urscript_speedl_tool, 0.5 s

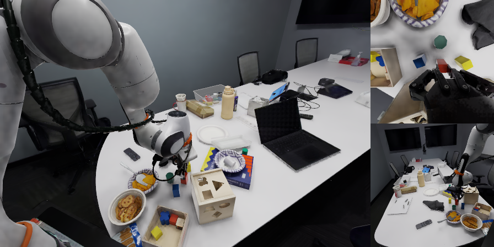R -52 622 500, -1 100 0, 31 0 95, 30. Camera 683, -4 55 84, 100 7 0

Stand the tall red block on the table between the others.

speedl(in_tool([0.000, 0.000, 0.012, 0.00, 0.00, 0.00]), a=5)
rq_move(255)
